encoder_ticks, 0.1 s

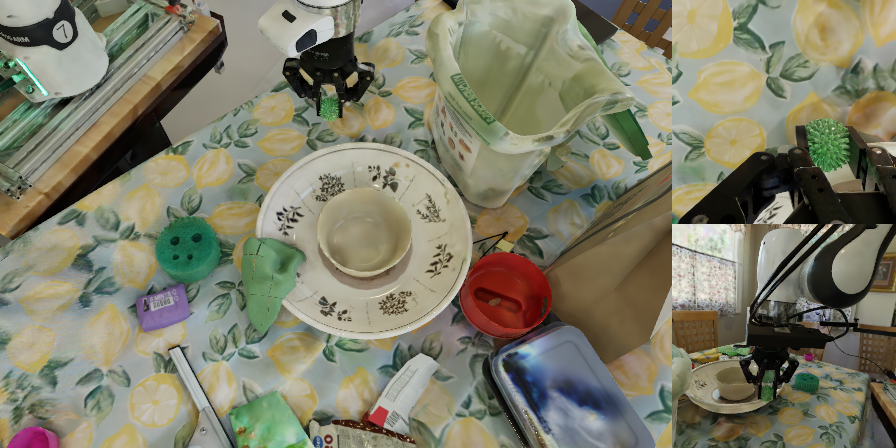R joints 5 13 7 -137 -7 151 84, 500 107 118, 3 -2 -100, 92 39 2, 32. Camera 748 -330 702, -21 39 -89, 88 48 0
2107,2195,2126,493,1970,3771,3005,32

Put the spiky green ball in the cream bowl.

2082,2212,2107,556,2007,3709,3018,0
